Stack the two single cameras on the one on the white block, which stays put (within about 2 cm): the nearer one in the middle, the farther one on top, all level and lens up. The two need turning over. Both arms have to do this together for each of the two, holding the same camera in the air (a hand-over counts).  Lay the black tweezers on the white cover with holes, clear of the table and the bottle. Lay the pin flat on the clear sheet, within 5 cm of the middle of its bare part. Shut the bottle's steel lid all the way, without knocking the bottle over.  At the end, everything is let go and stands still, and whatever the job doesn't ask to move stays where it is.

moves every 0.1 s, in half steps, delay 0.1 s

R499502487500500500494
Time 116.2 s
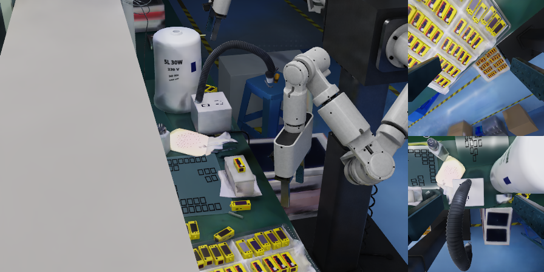C531 R508675720475597493484503599095e536645771 L556702513506600501548496588094e595666489

R497504475500498498494 L496496501
R492508443503496497479 L496496501
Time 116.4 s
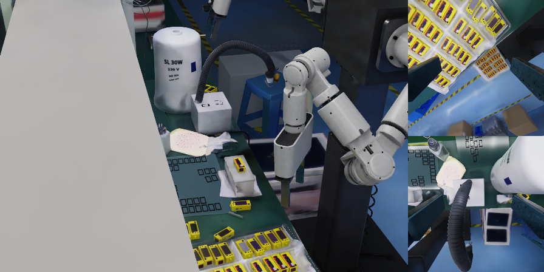C531 R508676718475597493484503599091e536646769 L556702513506600501548496588094e595666489

R489510418503496497481e479470446
R488512403503494495470e480462440
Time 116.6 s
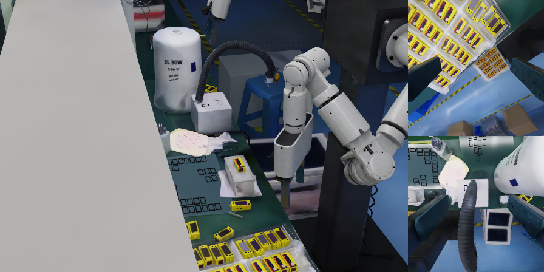C531 R507677711477597494483502598078e534645763 L556702513506600501548496588094e595666489

R485512399506492493476
R487512399504492493469
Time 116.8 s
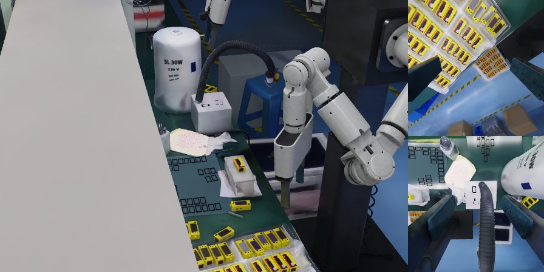C531 R505679700479598495481501598060e532641756 L556702513506600501548496588094e595666489

R488512405503492495478
R491508435503496497482e494480450
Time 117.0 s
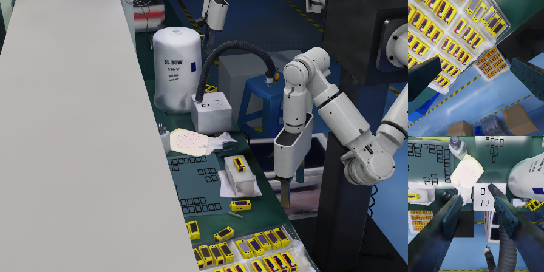C531 R504680690482598495478501598041e530640747 L556702513506600501548496588094e595666489

R498504461500498498490e499478475
R497500483500498500495
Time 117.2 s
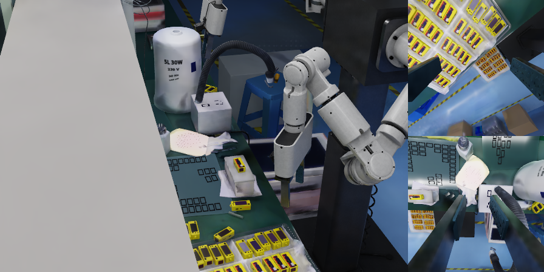C531 R503681684483598496477500597031e529638742 L556702513506600501548496588094e595666489

R499500496
hold
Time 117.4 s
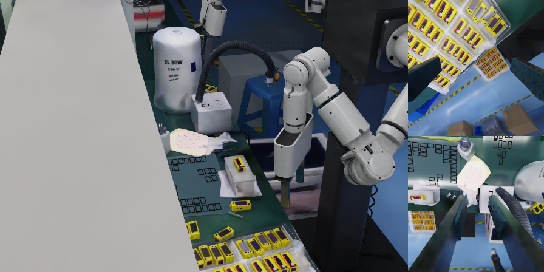C531 R503681682483598496476500597028e529637741 L556702513506600501548496588094e595666489

hold
R503502497e500500500
R505516485500498500500e501500496
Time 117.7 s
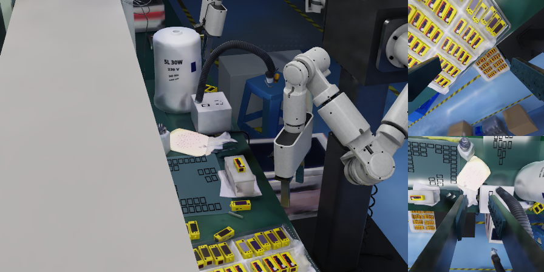C531 R503681682483598496476500597028e529637741 L556702513506600501548496588094e595666489

R511532470500494498500e500502490
R517548457501492496500e499502484
